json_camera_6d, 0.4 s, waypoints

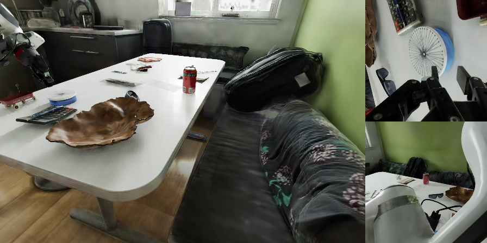R -570 -168 757, 61 79 2, -60 43 68, 32. Camera 327, 4 -86 -51
{"arm": {"position": [-0.570, -0.168, 0.757], "rotation": [-0.526, 0.424, -0.737, -0.596, 0.434, 0.675], "gripper": 0.032}}

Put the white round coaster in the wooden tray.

{"arm": {"position": [-0.541, -0.120, 0.756], "rotation": [-0.535, 0.409, -0.740, -0.603, 0.428, 0.673], "gripper": 0.032}}
